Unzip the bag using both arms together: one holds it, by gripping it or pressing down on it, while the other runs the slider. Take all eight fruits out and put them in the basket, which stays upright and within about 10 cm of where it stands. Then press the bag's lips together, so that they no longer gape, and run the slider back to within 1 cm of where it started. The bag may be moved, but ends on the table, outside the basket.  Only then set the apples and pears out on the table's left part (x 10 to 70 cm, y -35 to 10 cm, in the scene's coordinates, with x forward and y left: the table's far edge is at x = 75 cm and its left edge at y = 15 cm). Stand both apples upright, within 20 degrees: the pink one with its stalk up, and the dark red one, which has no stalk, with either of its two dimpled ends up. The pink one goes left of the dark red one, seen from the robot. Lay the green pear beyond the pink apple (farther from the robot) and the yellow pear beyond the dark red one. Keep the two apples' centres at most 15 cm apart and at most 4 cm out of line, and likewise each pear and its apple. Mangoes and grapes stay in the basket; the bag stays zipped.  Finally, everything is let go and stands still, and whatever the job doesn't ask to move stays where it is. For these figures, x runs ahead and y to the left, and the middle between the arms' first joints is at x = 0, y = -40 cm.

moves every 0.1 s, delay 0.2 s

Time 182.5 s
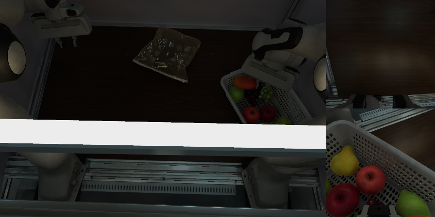C563 R600749395478589460412500548000e606619330 L414718425513589456599487503027e400620340

R505506486 L500502499498503500500
R504503488 L500502499498503500500
R504502488 L501502500498503500500
R504502487 L501501500
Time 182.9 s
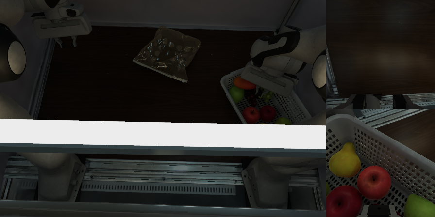C563 R600751393479589460412501548000e606619331 L414718425512589455599487502027e400620340

R504501488
R503499491
R502497495
R502496498
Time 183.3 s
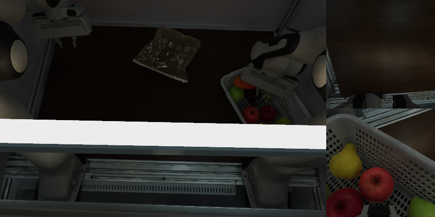C563 R601753391479589460412501548000e606619330 L414718425512588454599487501027e401620341

R501497499
hold
hold
hold
